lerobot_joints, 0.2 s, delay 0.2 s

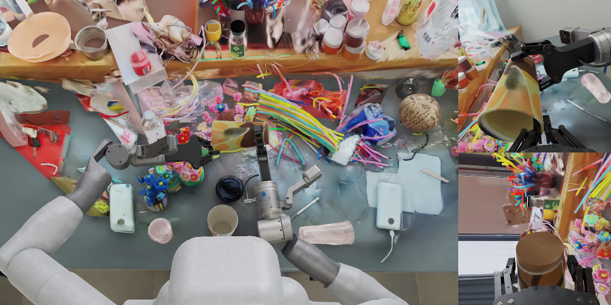R joints 7 28 -52 -118 94 -45 -25, 469 -68 278, 99 13 -9, -7 -14 -99, 72. L joints -46 51 68 -83 -55 -20 -50, 437 42 255, 12 -99 -10, -98 -10 -15, 5. Camera 21 5 1315, 36 0 -93, 1 -100 0
{"right_j1.pos": 6.6, "right_j2.pos": 28.0, "right_j3.pos": -51.7, "right_j4.pos": -117.8, "right_j5.pos": 94.0, "right_j6.pos": -45.4, "right_j7.pos": -24.9, "right_grip.pos": 99, "left_j1.pos": -45.7, "left_j2.pos": 51.3, "left_j3.pos": 68.4, "left_j4.pos": -83.5, "left_j5.pos": -54.6, "left_j6.pos": -20.0, "left_j7.pos": -49.9, "left_grip.pos": 6}

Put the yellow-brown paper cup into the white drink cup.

{"right_j1.pos": 5.4, "right_j2.pos": 28.7, "right_j3.pos": -51.8, "right_j4.pos": -119.5, "right_j5.pos": 93.1, "right_j6.pos": -46.2, "right_j7.pos": -25.3, "right_grip.pos": 100, "left_j1.pos": -45.7, "left_j2.pos": 51.4, "left_j3.pos": 68.4, "left_j4.pos": -83.5, "left_j5.pos": -54.6, "left_j6.pos": -20.0, "left_j7.pos": -49.9, "left_grip.pos": 3}
